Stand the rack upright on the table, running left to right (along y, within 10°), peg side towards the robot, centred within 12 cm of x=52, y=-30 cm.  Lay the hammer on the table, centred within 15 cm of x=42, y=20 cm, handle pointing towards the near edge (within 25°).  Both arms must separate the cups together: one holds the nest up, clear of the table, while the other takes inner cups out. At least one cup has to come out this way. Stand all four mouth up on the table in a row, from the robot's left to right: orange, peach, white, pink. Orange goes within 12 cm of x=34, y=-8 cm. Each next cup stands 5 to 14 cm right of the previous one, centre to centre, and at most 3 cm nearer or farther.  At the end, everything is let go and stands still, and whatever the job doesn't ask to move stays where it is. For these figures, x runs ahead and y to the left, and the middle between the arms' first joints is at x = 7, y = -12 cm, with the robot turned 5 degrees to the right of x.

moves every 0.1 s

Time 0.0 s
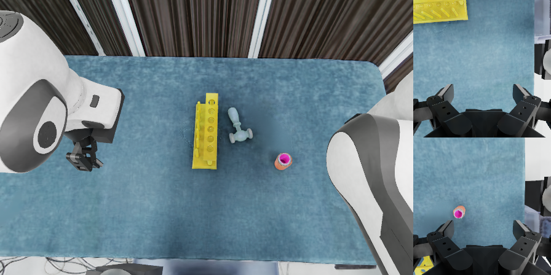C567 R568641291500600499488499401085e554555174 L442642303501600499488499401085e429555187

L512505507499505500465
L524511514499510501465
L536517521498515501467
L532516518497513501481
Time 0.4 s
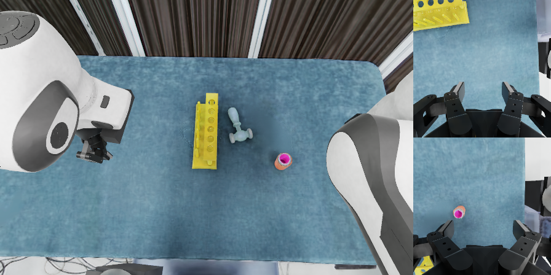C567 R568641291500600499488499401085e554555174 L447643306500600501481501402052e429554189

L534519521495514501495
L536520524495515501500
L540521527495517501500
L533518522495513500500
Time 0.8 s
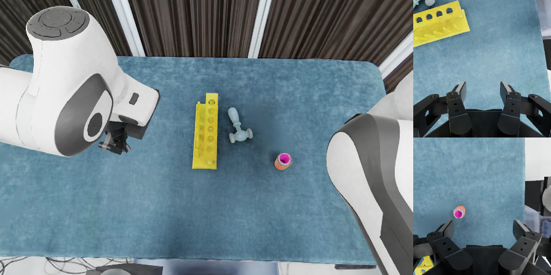C567 R568641291500600499488499401085e554555174 L456647311498600499468498405050e430551199

L535519522495513500500
L537520523495515500500
L541521525496517500500
L534517520496513500500
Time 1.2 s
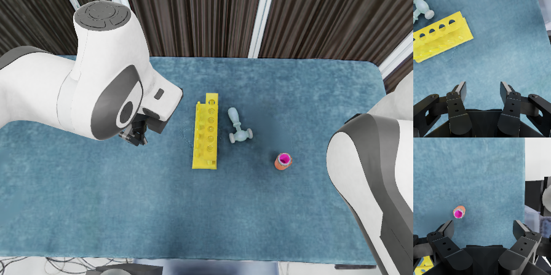C567 R568641291500600499488499401085e554555174 L465651317497600497456496410050e432548211

L535519521496513500500
L537520523496515500500
L541521525496517501500
L532518520496513501500
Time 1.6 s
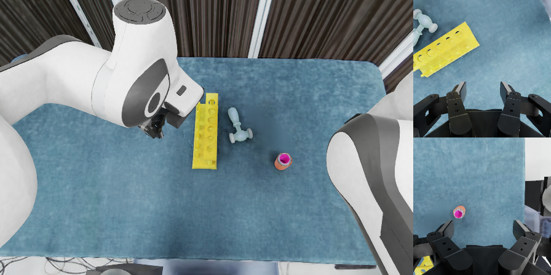C567 R568641291500600499488499401085e554555174 L474655322496600495445494417050e436548221

L534520521496513501500
L534521524496514502500
L538522527497516502500
L530518522497513502500
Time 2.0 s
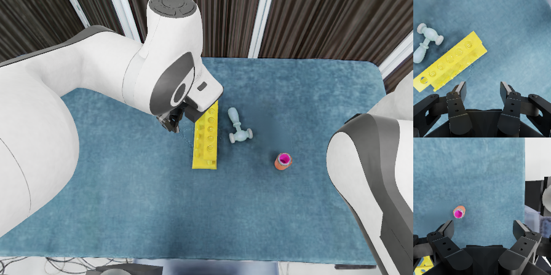C567 R568641291500600499488499401085e554555174 L484659327495600493435492424050e440549231

L531520523498513503500
L532521525498514504500
L536523528498516504500
L529519522498512504500
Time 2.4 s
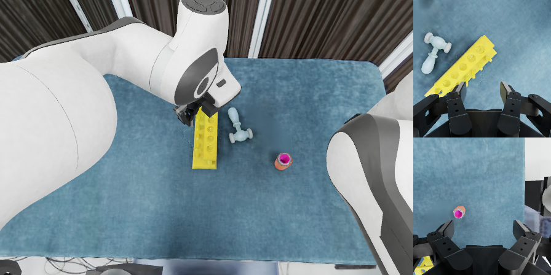C567 R568641291500600499488499401085e554555174 L493663332493599493427490432050e444551241

L531521523498513504500
L532521524498514504500
L536522527497515504500
L528518521497512504500
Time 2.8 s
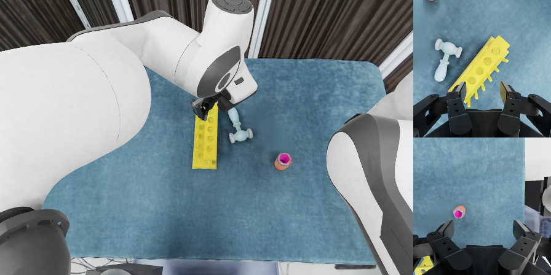C567 R568641291500600499488499401085e554555174 L502668338490599493420488441050e449555251

L529520522497513504500
L530521522497514505500
L535521524497515505500
L527517519497512505500
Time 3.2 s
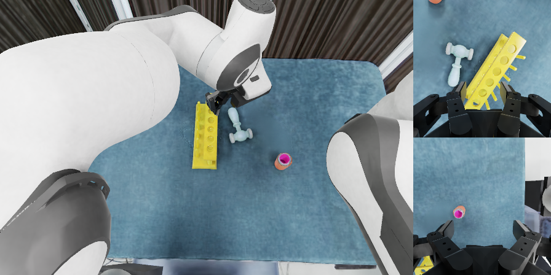C567 R568641291500600499488499401085e554555174 L511672343488599494414487450050e454560259

L527524519497513505500
L525531519497514505500
L524534519497515505500
L519530515497512504500
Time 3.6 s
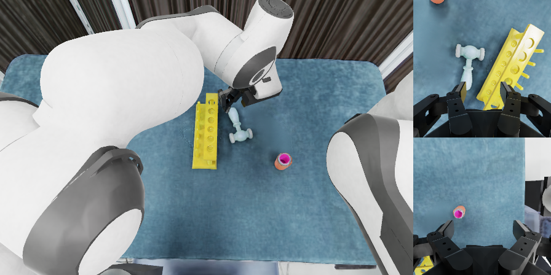C567 R568641291500600499488499401085e554555174 L519679348485599494409484460050e460566266

L514530511497510504500
L508527508498508503500
L504525506499508503500
L503522505499507503500
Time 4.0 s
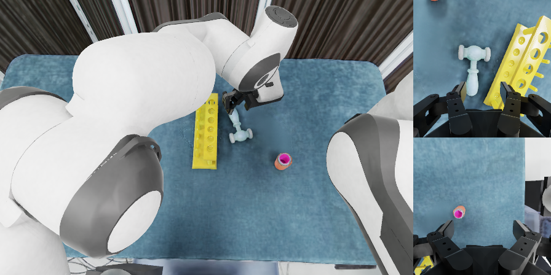C567 R568641291500600499488499401085e554555174 L521686349483598493408482466050e463571271

L504520505500506502500
L505518505500506501500
L505516505501506501500
L505516505501506501500
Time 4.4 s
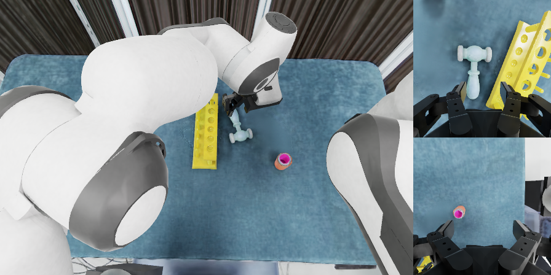C567 R568641291500600499488499401085e554555174 L521690350483598493407482469050e463573272

L505516505501505501500
L504516505500505501500
L504514504500505501500
L503511505500504501500
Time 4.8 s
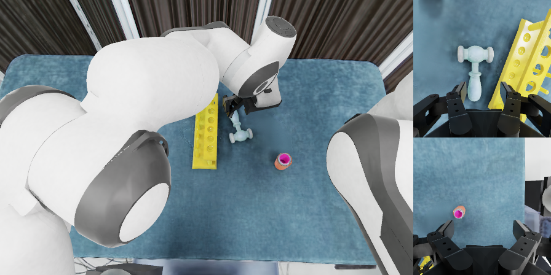C567 R568641291500600499488499401085e554555174 L521692350483598493406482470050e464574273

L503508505501504501500
L503507505501503501500
L503506505501503501500
L503507504500503501500
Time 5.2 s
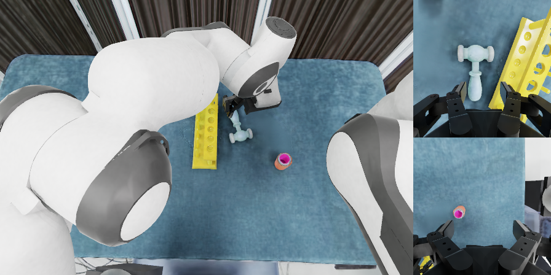C567 R568641291500600499488499401085e554555174 L522693350483598494406482471050e464574273

L503506504500503501500
L503505502
L502503501
hold
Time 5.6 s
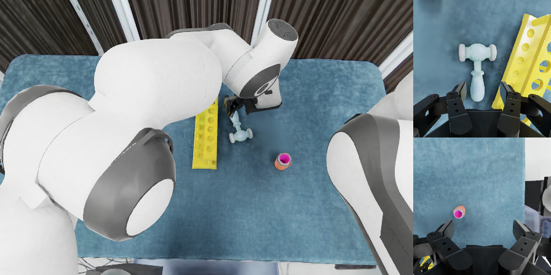C567 R568641291500600499488499401085e554555174 L522695351482598494406481473050e465576275

hold
L499498500
L498498499
L498498499
L498499498
L498499498
L498499498
L498499498
L498499498
L498499498
L498499499
L498499499
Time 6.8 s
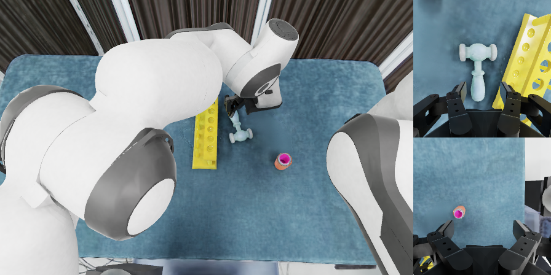C567 R568641291500600499488499401085e554555174 L523695351482598494406481474050e465576275

L499498499
L499498499
L499498499
L499513502
L499525503
L499534505500501500500
L501539506
L503539507
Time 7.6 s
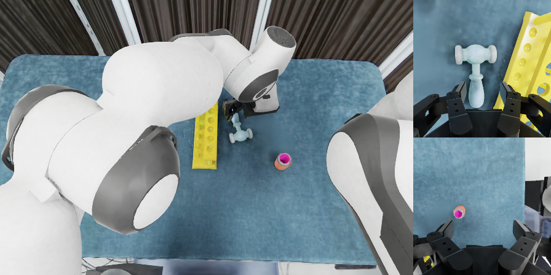C567 R568641291500600499488499401085e554555174 L521701350480598493406479475050e466578276

L504532508
L504526508
L505521509
L505518509503499498500
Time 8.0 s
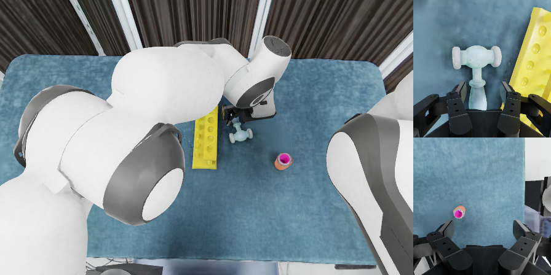C567 R568641291500600499488499401085e554555174 L521707350480598493405479476050e467581278

L505516509503499498500
L505516508503499499500
L504517507
L504518507
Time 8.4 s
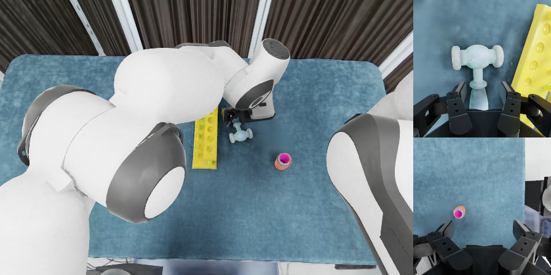C567 R568641291500600499488499401085e554555174 L521709350480598493405479476050e467582279

L504517507
L505514507502498499500
L505511507502498499500
L505509508503498499500
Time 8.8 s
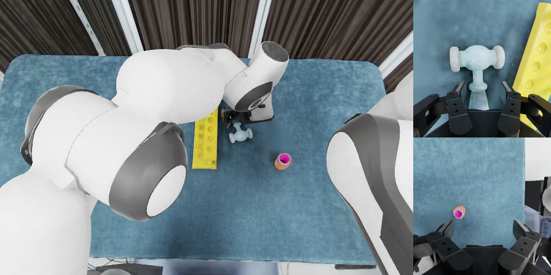C567 R568641291500600499488499401085e554555174 L521711350480598493405479476050e467583280

L506508508503498499500
L506508508503498499500
L505508507
L504507505
